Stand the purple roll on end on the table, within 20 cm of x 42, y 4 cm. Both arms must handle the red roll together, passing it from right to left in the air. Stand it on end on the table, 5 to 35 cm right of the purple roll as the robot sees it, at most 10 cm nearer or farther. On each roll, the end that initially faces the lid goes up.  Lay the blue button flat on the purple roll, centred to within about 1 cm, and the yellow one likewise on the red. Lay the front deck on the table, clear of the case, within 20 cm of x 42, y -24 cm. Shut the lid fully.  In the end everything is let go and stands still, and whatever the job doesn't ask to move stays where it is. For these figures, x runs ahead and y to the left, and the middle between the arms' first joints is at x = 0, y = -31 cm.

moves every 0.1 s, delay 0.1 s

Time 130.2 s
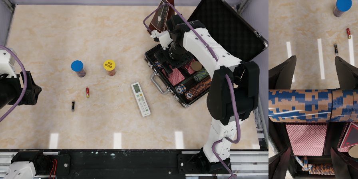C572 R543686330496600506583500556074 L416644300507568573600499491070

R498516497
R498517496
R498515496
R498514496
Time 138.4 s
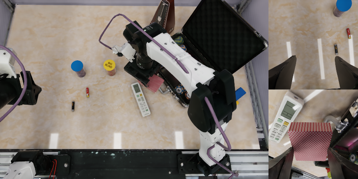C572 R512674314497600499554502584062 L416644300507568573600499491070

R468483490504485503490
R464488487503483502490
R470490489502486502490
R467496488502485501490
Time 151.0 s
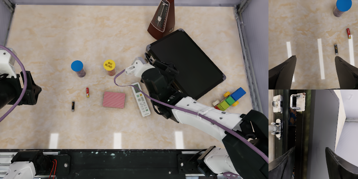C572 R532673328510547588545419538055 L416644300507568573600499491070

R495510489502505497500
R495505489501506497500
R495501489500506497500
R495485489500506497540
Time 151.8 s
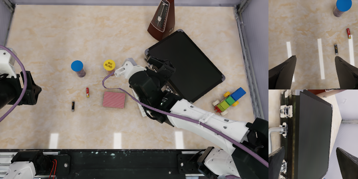C572 R523658323509544589547419536094 L416644300507568573600499491070

R507487490498506494500
R511509491496506492500
R511515493496505492500
R508512496498504494500
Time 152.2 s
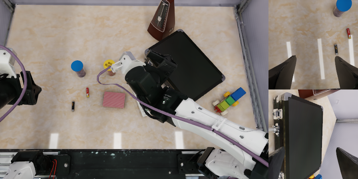C572 R523652322511545589547419536094 L416644300507568573600499491070

R506510497499504495500
R505509498499504495500
R503509498499503496500
R502508499499501497500
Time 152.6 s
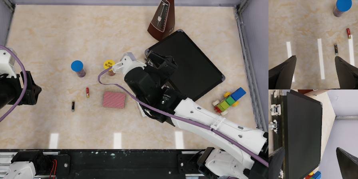C572 R524654321515545588545418534094 L416644300507568573600499491070

R501503499
hold
hold
hold
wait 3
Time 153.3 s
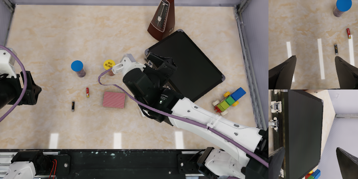C572 R525655321516545588544417535094 L416644300507568573600499491070

hold
R499498501
R499498501
R499498500
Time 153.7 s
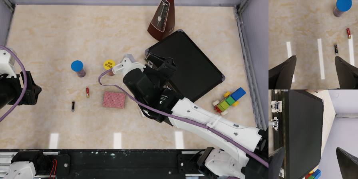C572 R525655321516545588544417534094 L416644300507568573600499491070

hold
hold
hold
hold
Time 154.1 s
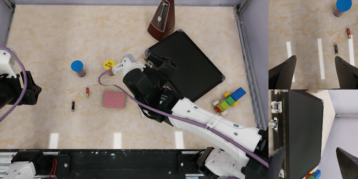C572 R525655321516545588544417534094 L416644300507568573600499491070

done
